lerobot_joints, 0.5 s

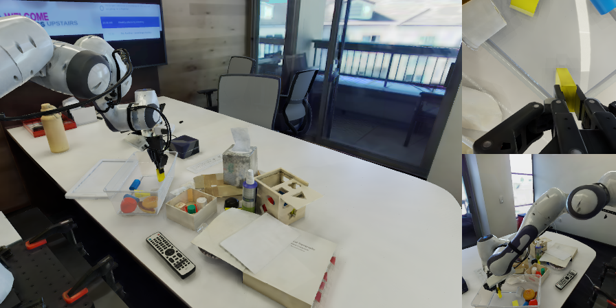R joints 17 71 12 -67 -22 137 43, 666 320 65, 3 -4 -100, 12 99 -3, 15. Camera 41 -599 649, 69 58 -43, 64 -77 -1
{"j1.pos": 17.4, "j2.pos": 70.7, "j3.pos": 12.5, "j4.pos": -67.4, "j5.pos": -22.0, "j6.pos": 136.8, "j7.pos": 43.4, "grip.pos": 17}

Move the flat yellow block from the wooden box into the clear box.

{"j1.pos": 17.5, "j2.pos": 72.1, "j3.pos": 12.4, "j4.pos": -65.4, "j5.pos": -21.2, "j6.pos": 136.4, "j7.pos": 44.2, "grip.pos": 0}
